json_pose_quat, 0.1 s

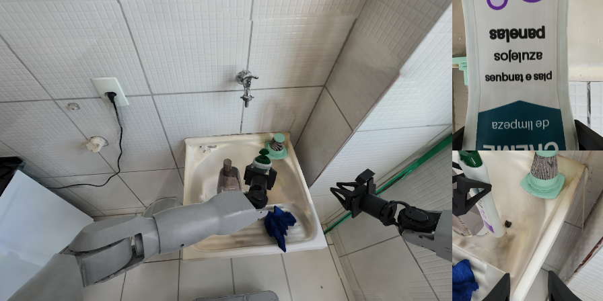R 430 -339 173, 77 39 -51, 46 -89 0, 28. L 591 -132 69, 88 -30 -38, 32 95 1, 72. Base. Head -5 55. Camera 166 55 784, 59 -6 -81, -9 -100 1
{"right": {"position": [0.430, -0.339, 0.173], "rotation": [0.116, -0.844, -0.206, -0.482], "gripper": 0.028}, "left": {"position": [0.591, -0.132, 0.069], "rotation": [0.549, 0.141, 0.820, -0.086], "gripper": 0.072}, "base": [0.000, 0.000, 0.000], "head": [-0.085, 0.953]}

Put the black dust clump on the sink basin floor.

{"right": {"gripper": 0.030}, "left": {"position": [0.599, -0.132, 0.063], "rotation": [0.556, 0.138, 0.815, -0.088], "gripper": 0.032}, "base": [0.000, 0.000, 0.001]}
